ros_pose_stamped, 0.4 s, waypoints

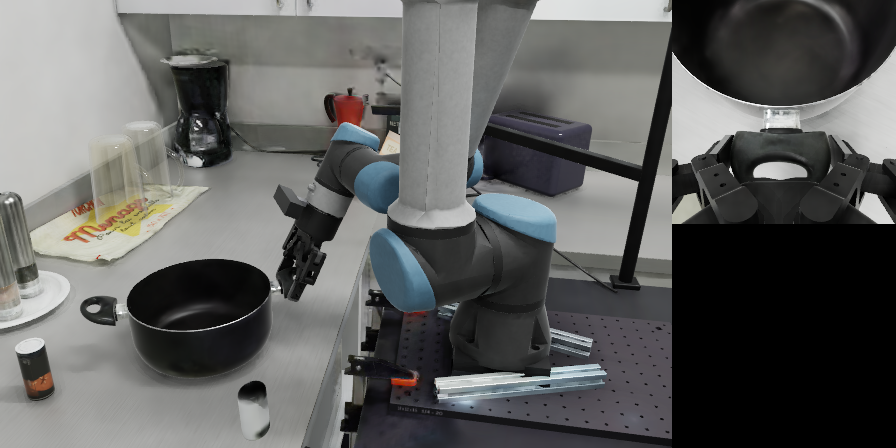R 362 -90 95, 39 22 -89, 47 -88 -1, 80. Camera 98 818 622, 18 -90 -40, -98 -19 0
pose: {position: {x: 0.3619, y: -0.0905, z: 0.0953}, orientation: {x: -0.944, y: -0.235, z: -0.222, w: 0.062}}
gripper: {position: 0.0803}

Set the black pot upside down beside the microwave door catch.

pose: {position: {x: 0.3947, y: -0.0733, z: 0.1929}, orientation: {x: -0.945, y: -0.232, z: -0.222, w: 0.061}}
gripper: {position: 0.0401}
